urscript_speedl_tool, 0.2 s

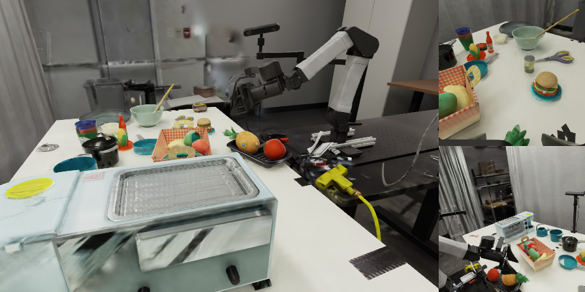R 69 289 1002, -85 37 37, 42 7 91, 73. Camera 441, 0 40 92, 100 0 0

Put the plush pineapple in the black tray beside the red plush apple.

speedl(in_tool([0.003, -0.001, -0.001, 0.00, 0.00, 0.00]), a=5)
rq_move(0)
